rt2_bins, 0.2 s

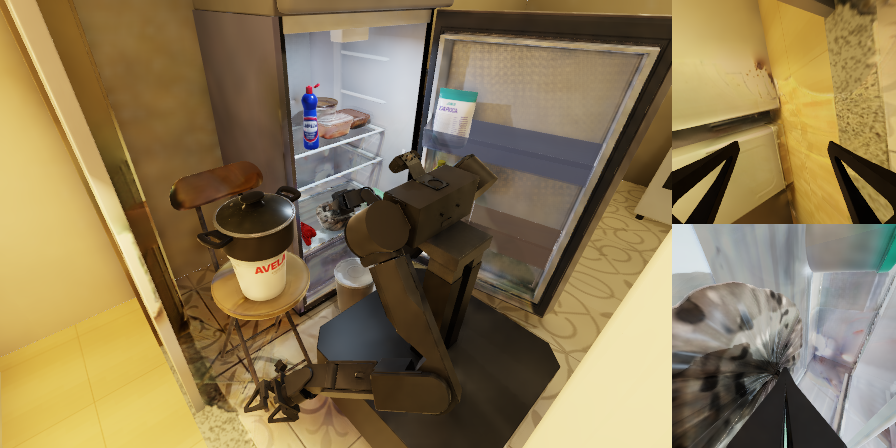R 533 -117 450, 79 -12 -60, 60 -7 80, 0. L 40 558 298, 32 80 -50, -19 -47 -86, 99. Camera -443 701 1224, 63 -53 -56, -64 -77 0

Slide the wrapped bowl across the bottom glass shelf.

0 131 126 129 129 131 128 255 128 128 128 128 128 128 1
